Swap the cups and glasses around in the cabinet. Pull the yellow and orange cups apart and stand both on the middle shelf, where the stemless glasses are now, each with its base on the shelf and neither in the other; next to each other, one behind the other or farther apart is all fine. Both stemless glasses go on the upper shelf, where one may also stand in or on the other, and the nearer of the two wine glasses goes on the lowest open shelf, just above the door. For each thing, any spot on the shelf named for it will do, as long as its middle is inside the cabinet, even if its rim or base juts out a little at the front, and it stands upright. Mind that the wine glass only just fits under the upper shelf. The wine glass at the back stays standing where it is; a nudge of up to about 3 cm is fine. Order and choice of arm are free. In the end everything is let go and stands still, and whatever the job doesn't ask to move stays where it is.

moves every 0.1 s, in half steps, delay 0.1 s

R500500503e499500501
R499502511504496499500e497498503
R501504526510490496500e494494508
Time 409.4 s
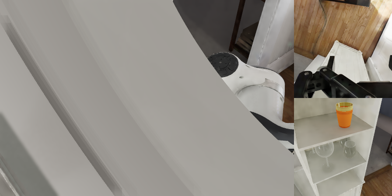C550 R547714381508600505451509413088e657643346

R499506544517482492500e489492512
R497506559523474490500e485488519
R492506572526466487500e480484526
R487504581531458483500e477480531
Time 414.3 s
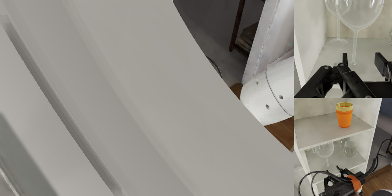C550 R472713416438514577578497563050e608633370

R497502506497502506500
R500498506497502506500
R501500504497502506500
R501500504
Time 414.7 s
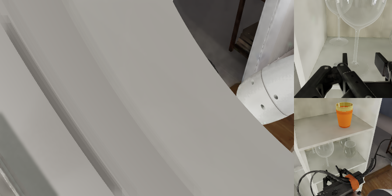C550 R472714416438514577578498563050e607633371

hold
hold
hold
hold
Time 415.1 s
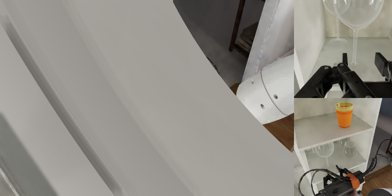C550 R472714417439514578578500562050e607633371

hold
hold
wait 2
R484498515
R466498531500498500500
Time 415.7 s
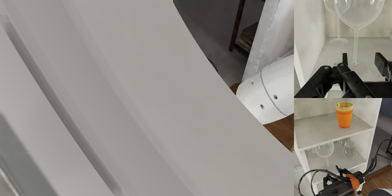C550 R471714417438514577578500562050e606633371

R446500548
R433504560
R431508564
R434510565
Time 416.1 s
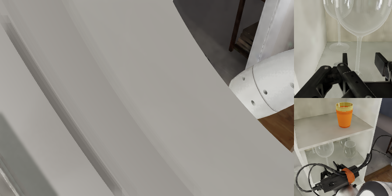C550 R466712423438512577578500563050e602634372

R452510557496498498482
R468508551496500498482
R481506533499500499485
R491504517499500499495
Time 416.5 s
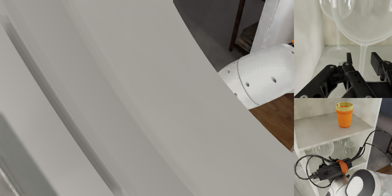C550 R459713432439513578579500562031e596636375

R493504504
R494502500
hold
hold
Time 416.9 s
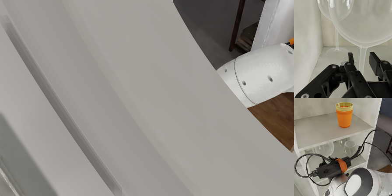C550 R459713433439513578579500562032e595637376

R497502500499498499468
R500502500499498499468
R499500499499500499471
R499498496500500500480
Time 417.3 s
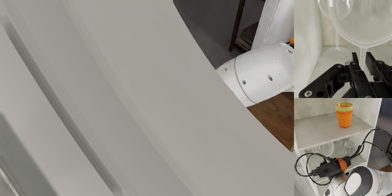C550 R459714433438514577578500562015e595637376

R499498496500500500490
R500498497500500500491
R501498499500500500491
R503498500500500500491
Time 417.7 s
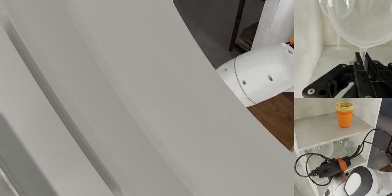C550 R458714433438514577578500563009e595637375

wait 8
R510492493
R516486488
R541486471500504500491
R563486457
R578488440
R586486431503506500491
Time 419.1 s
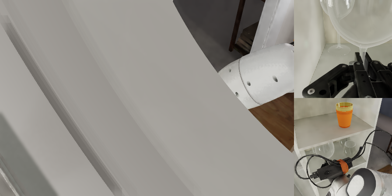C550 R462714428438516577578501563009e599635374

R589486425504506502491
R588486424506506500491
R586486425506504500491
R586486428506504500491
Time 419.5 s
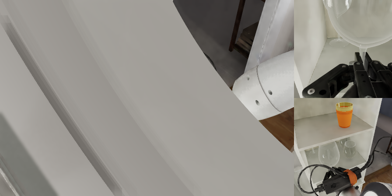C550 R471714417438516577578502563009e607633371

R590494430506506500491
R593504433507506499491
R593534448507504499491
R590562462508504500491
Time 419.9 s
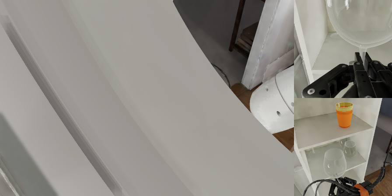C550 R480716407438516577578502563009e613632369

R577594487508502503491
R561618502507502505491
R553634517508500506491
R545642526508500509491
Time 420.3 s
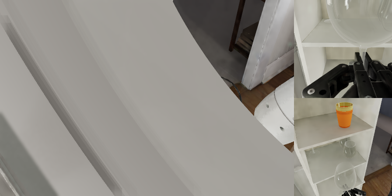C550 R493733405439516577578500562009e609633368

R545648532508502509491
R548652535507502507491
R542648540507502507491
R534646547507502507491
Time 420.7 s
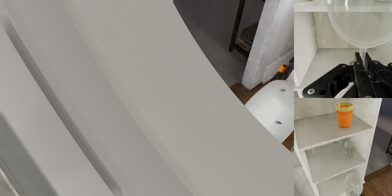C550 R502756410439513578579500561009e591639369

R510622559507504507491
R486604569505504506491
R463566576503502506491
R452536581503502506491
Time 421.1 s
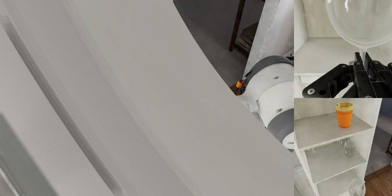C550 R504773418440512579580499560009e574648371

R456514574503502506491
R468506563503502506491
R480504537
R488506519
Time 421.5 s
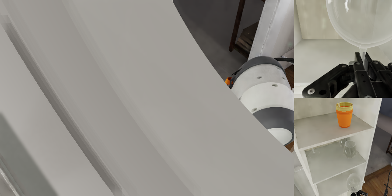C550 R499775428441509580581499559009e569652375

R491506505
R493504501
R494502503
R494502503
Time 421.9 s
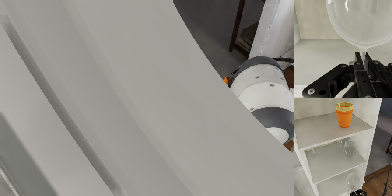C550 R499775429441509580581499559009e568653376

R494502503
R497502503
hold
hold
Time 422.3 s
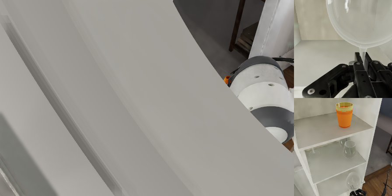C550 R498776429441509580580500559009e568653376

hold
hold
hold
hold
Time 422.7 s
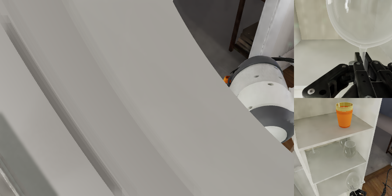C550 R498776429441509580580500560009e568653377

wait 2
R500504503
R498512504
R494516511
R486518518
R479516527
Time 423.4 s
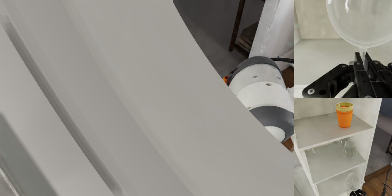C550 R498777430441509580580500559009e567654377

R474516537499500499491
R471516545
R466518552495500494491
R466520555493500493491
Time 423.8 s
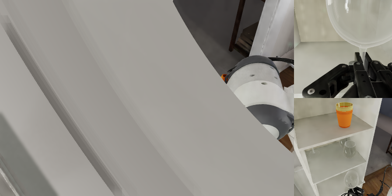C550 R493776435440508580580502560009e566655380

R464520556493500490491
R466520552493500490491
R468516548495500488491
R473510538496500490491
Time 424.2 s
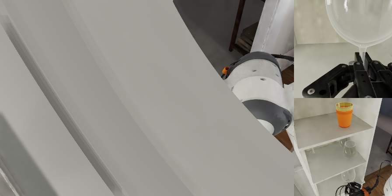C550 R488777443441511580581503559009e566656383

R476506530498498491491
R484506518500498492491
R490506509502498493491
R496506504502498493491
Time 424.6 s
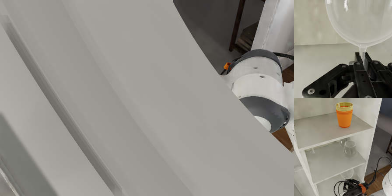C550 R486776446441513580581503559009e567656385

R496506501502498493491
R496506501502498493491
R497506503502498493491
R499506501
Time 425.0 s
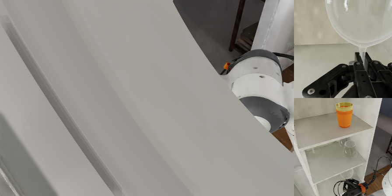C550 R486776446441513580580502559009e567656385

R500506500
R500506497
R500506494
R502506493
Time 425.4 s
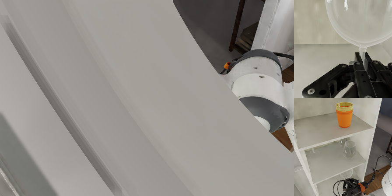C550 R485776447441513579580500560009e567656385

R503506494
R503506494
R503506494
R503506494497500500525
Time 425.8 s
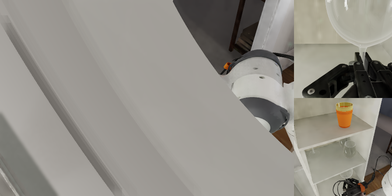C550 R485776447441513579580500560009e566656384

R502506496497502500525
R503504497497502500524
R503494503501502501515
R503490506503502503506
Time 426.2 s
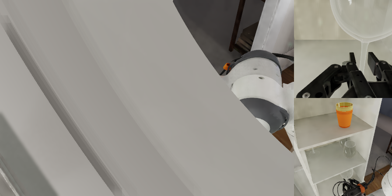C550 R485779446440516579580500560034e566656384

R501490507
R501490507
R501490507
R501492504
R501494504
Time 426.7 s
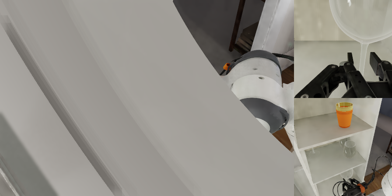C550 R485778446440515579580500560034e566656384

R501496501
hold
R516496482
R532494466499502501500
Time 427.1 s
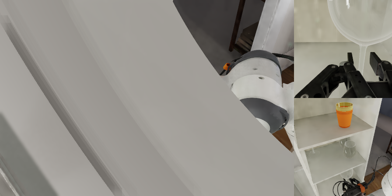C550 R486777446441514580580500560034e566656384

R554490438
R571484415
R577458406500500503506
R577434409500502503506
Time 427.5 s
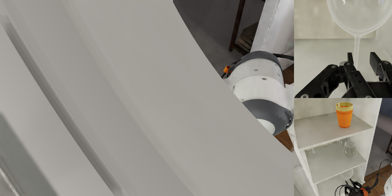C550 R493778438443514581581499558034e569653381

R562388434501506504515
R548350454504508504511
R534322472506512503520
R529310482506512503512
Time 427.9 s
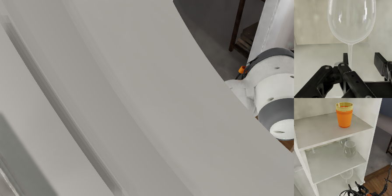C550 R500762431447511584585500553049e581644375

R528310483504514502521
R528314483503512500513
R526318482501512499521
R522322483501512499513
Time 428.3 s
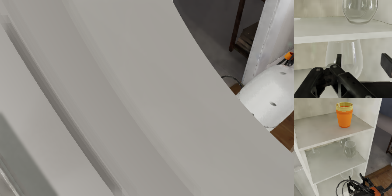C550 R502734431456507589590501544070e602635371

R510346502501510499516
R496370520501508499510
R469412552500502497508
R443448581
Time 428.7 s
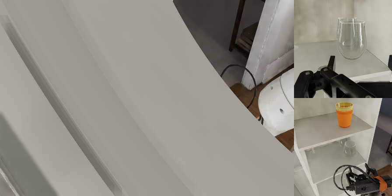C550 R503712432461504592592502539087e617632370

R447476591
R454492587500500494500
R464504556
R469508528500496494500
